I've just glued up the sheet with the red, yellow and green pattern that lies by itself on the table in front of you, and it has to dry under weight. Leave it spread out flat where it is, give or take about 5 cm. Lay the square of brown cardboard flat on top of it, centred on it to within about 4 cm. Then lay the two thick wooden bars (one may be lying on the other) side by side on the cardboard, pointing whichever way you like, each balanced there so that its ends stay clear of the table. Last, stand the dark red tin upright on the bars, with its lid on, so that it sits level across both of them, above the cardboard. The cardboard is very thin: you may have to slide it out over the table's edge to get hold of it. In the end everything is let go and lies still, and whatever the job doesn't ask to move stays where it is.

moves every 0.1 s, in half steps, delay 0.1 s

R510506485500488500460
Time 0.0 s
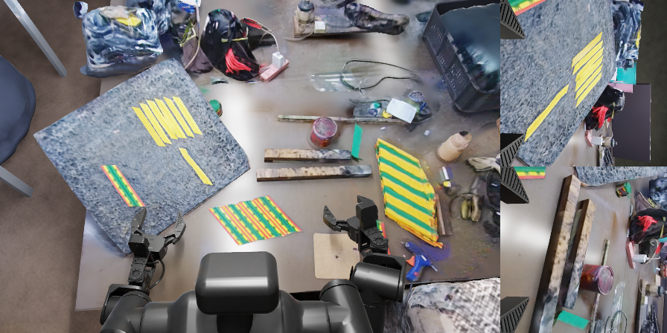C565 R575787355475558577595500531108e576773229 L432790350509528596600500491108e420763203

R518514472499476498460
R538526458495472496463
R539528453496466498479
R544530452498464497494e563444462
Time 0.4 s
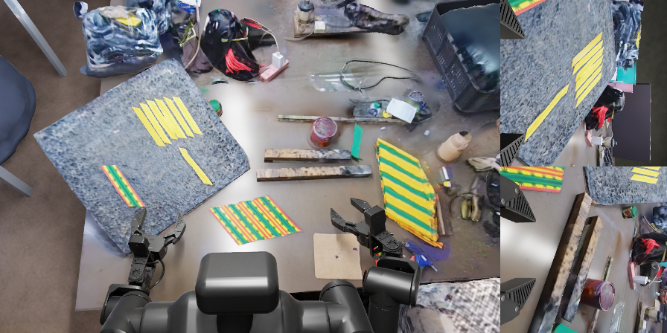C565 R577789349460558571587500549069e582767223 L432790350509528596600500491108e420763203

R545532451497466495500e563444473
R543532448494464494500
R540530450496464498500
R539530456496464498500
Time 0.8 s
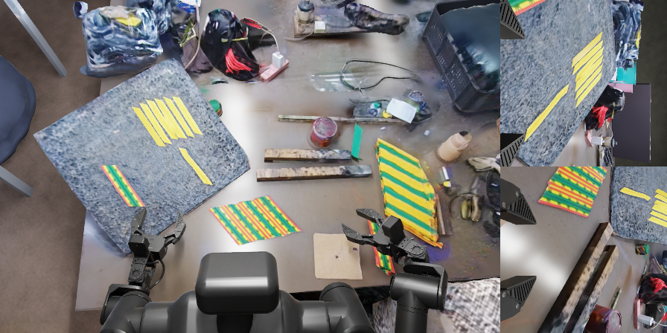C565 R585794338442560555567498574067e594758220 L432790350509528596600500491108e420763203

R537532457496464498500
R532532460498464497500
R530536461498464497500
R525538464497464499500
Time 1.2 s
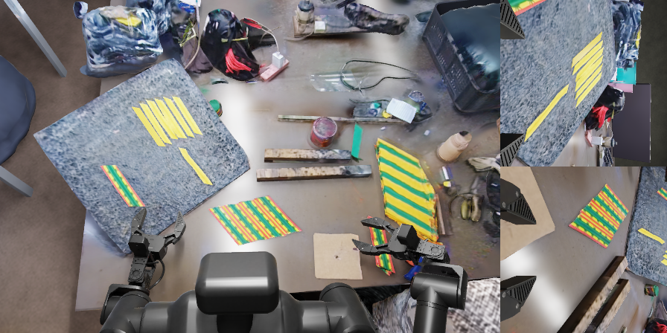C565 R591800330431562538547498588067e601754224 L432790350509528596600500491108e420763203

R524540467497464499500
R517540471499466498500e551470546
R513536478499472498500e549462543
R513534476496476498500
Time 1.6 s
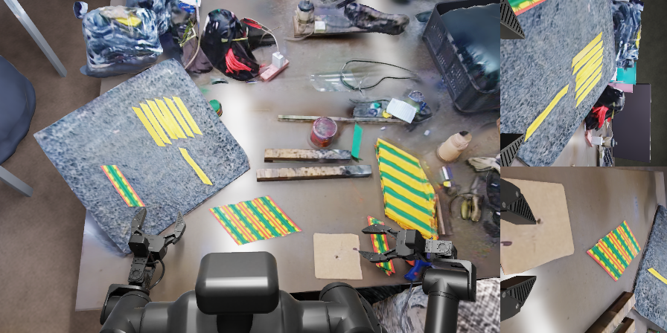C565 R595807323425563519523498597067e609751232 L432790350509528596600500491108e420763203

R505520485497488499500
R503514493499492498500e524474520
R502516492499488498500e531466528
R505520485496486498500
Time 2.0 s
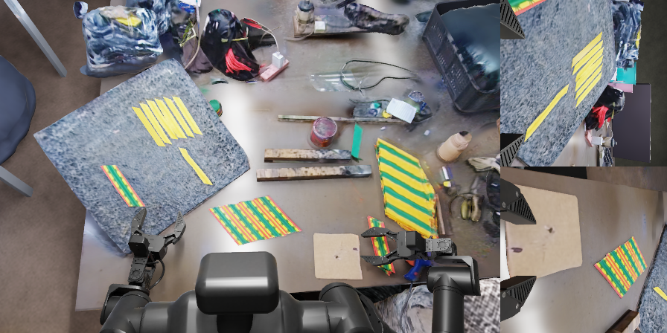C565 R596812320424564510512499599067e615747238 L432790350509528596600500491108e420763203

R503518489497490499500
R503512493498490501500e518482526
R503512493500490500500e522474529
R504516491499490498500
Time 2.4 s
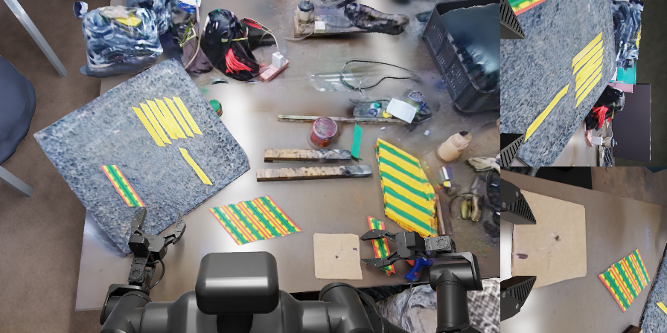C565 R597814319423564504504499600067e618744243 L432790350509528596600500491108e420763203

R501514490497494499500
R501504497e509488511
Re510486508
hold
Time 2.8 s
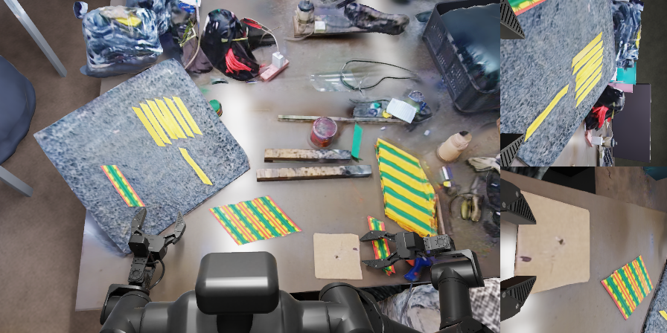C565 R597816318424565501501500600067e619742246 L432790350509528596600500491108e420763203

hold
hold
hold
R501506502501498502500
R501512502
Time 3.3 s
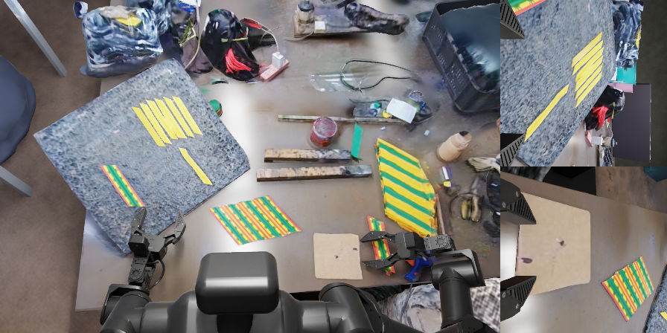C565 R597816317424564501501500600067e620741246 L432790350509528596600500491108e420763203

R501510502500498500500
R500512500e508488521
R500514500500496500500e510486524
R504514495
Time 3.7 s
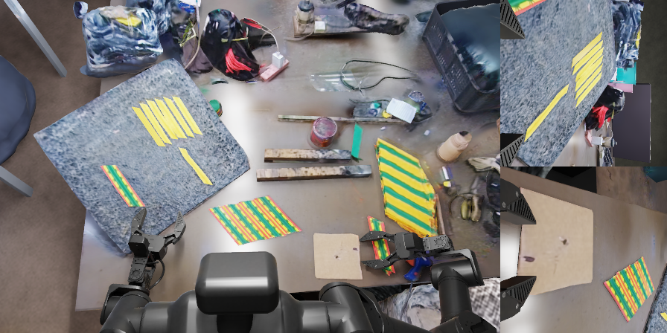C565 R597819318423564500500499600067e620742249 L432790350509528596600500491108e420763203

R502512499
R501512502
R498512501
R498512501e504494514
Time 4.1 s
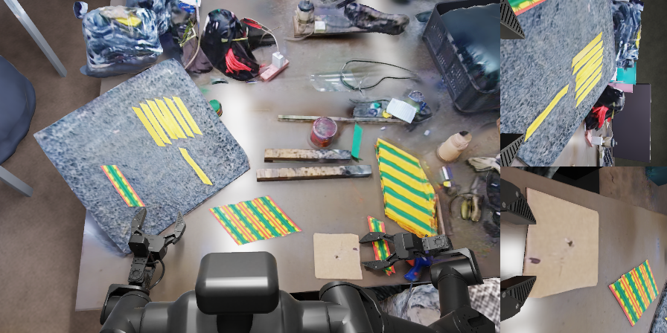C565 R598821318423564499499500600067e620742252 L432790350509528596600500491108e420763203

R497512499e505494516
R500500500500500500500
R500500500500500500500
R501500497
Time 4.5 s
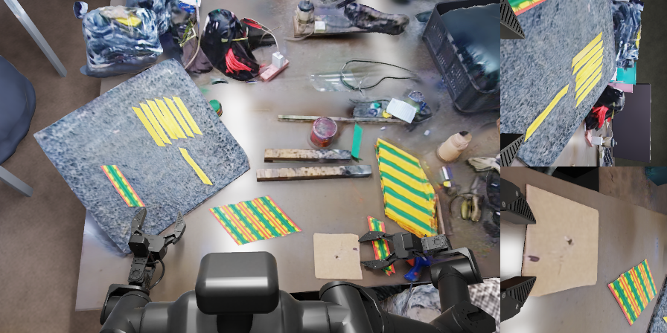C565 R597822318423563500499499600067e621741254 L432790350509528596600500491108e420763203

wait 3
R499502498499498498500
R496504498496496498500
R492504498
R487504498
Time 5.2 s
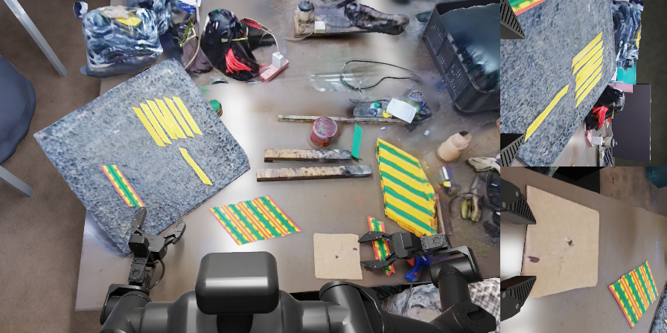C565 R596822318423564498497500600067e621741254 L432790350509528596600500491108e420763203

R481504495500498500500
R477504493500496500500e509482504
R478504490497494499500e509482506
R487506489497494499500
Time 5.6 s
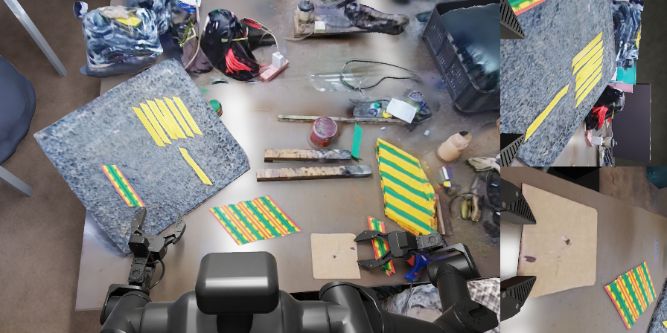C565 R593821319423564497496499600067e622739254 L432790350509528596600500491108e420763203

R488506491
R485506490
R484506489497496499500
R484506489497494499500
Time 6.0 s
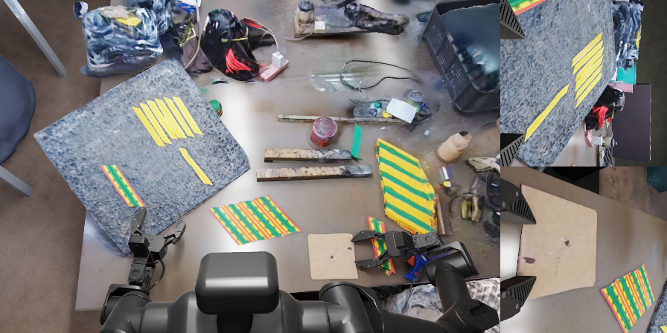C565 R591821318423564496494498600067e622738254 L432790350509528596600500491108e420763203

R485506490
R489506490
R495506491
R498506492
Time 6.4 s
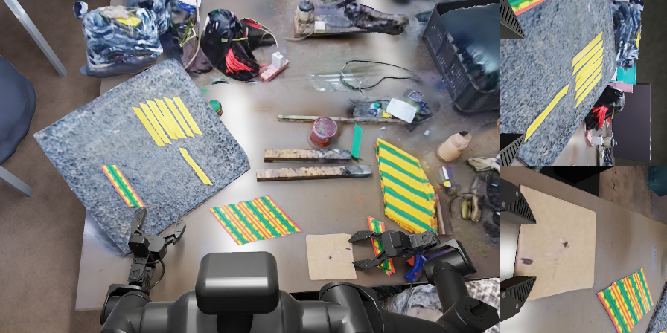C565 R589821318423564495492499600067e622737254 L432790350509528596600500491108e420763203

R498504492
R500500500500500500500
hold
hold
